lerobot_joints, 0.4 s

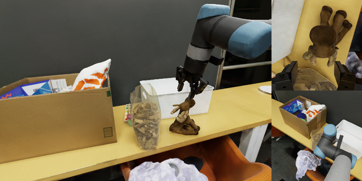R joints -193 -80 118 -146 -91 82, 570 0 219, 30 -9 -95, -95 8 -31, 50. Camera 248 447 420, 79 -50 -34, -55 -84 -4
{"j1.pos": -193.0, "j2.pos": -79.8, "j3.pos": 117.9, "j4.pos": -146.2, "j5.pos": -91.3, "j6.pos": 82.4, "grip.pos": 59}

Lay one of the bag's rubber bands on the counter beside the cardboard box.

{"j1.pos": -183.7, "j2.pos": -76.1, "j3.pos": 101.3, "j4.pos": -128.8, "j5.pos": -95.1, "j6.pos": 106.4, "grip.pos": 52}
